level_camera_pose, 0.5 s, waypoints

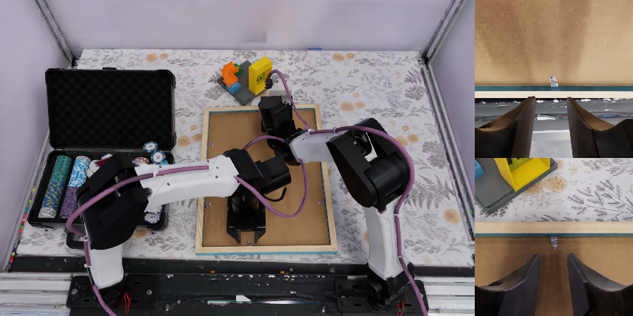R 88 874 663, 2 40 92, 100 -5 0, 30. L 4 875 309, 3 100 -1, 100 -3 -2, 33. Camera 929, -2 86 51, 100 2 0
R522718416502540592600495500030 L501719327503600499600497498033

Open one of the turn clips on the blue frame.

R522720421503540592600494499030 L502722328503600498600497498033
